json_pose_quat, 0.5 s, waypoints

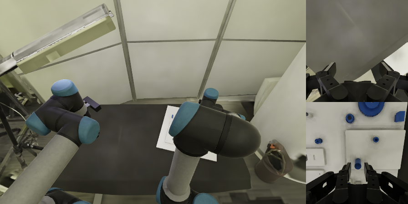R 499 -383 85, 0 0 -100, -31 -95 0, 27. L 331 247 320, 2 -2 -100, -66 -75 0, 85. Camera -113 -48 970, 69 -2 -72, -5 -100 -2
{"right": {"position": [0.499, -0.383, 0.085], "rotation": [0.001, -0.987, 0.158, 0.000], "gripper": 0.027}, "left": {"position": [0.331, 0.247, 0.320], "rotation": [0.005, 0.935, -0.354, 0.015], "gripper": 0.085}}

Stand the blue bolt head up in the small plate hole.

{"right": {"position": [0.494, -0.383, 0.057]}}
